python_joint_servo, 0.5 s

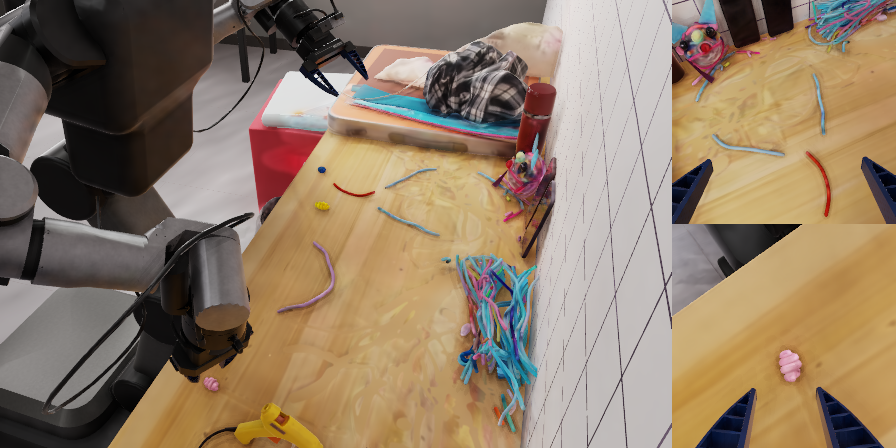R joints -37 -72 57 -100 93 -69 -26, 231 -294 63, -29 18 -94, 56 83 -1, 41. L joints 31 24 56 -124 -88 -77 -35, 248 414 255, 76 -31 -57, -39 -92 -3, 102. Camera 614 -822 831, -24 76 -61, 95 30 -1
right.servo_j([-0.640, -1.260, 1.000, -1.740, 1.628, -1.213, -0.446])
right.gripper.move(0.041)
left.servo_j([0.533, 0.414, 0.979, -2.170, -1.537, -1.352, -0.610])
left.gripper.move(0.102)

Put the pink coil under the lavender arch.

right.servo_j([-0.660, -1.119, 1.081, -1.632, 1.736, -1.211, -0.592])
right.gripper.move(0.042)
